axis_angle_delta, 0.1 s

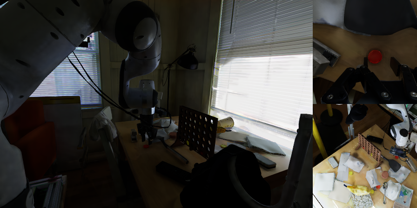R 485 367 37, 2 2 -100, 38 -92 -1, 51. Camera 182 -374 431, 43 88 -22, 90 -43 2

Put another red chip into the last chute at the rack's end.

position: -0.5 0.1 -0.3; rotation: -0.62 0.70 -0.37 1.3; gripper: 5.1
